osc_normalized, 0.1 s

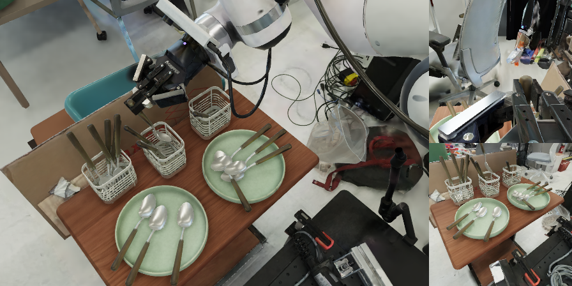R 669 92 289, -2 96 -28, 100 2 0, 15. Camera 236 252 822, 42 -35 -84, -64 -77 0

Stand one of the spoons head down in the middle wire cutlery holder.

[0.009, -0.001, -0.069, 0.015, -0.001, 0.004, 1.00]
